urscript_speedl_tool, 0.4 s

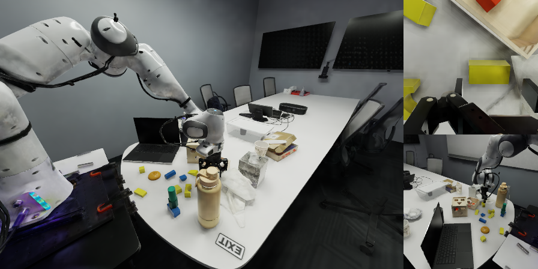R 49 516 565, -1 100 0, 100 1 -1, 73. Camera 584, -1 44 90, 100 1 0

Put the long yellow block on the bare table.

speedl(in_tool([0.004, 0.012, 0.054, 0.00, 0.00, 0.00]), a=5)
rq_move(41)
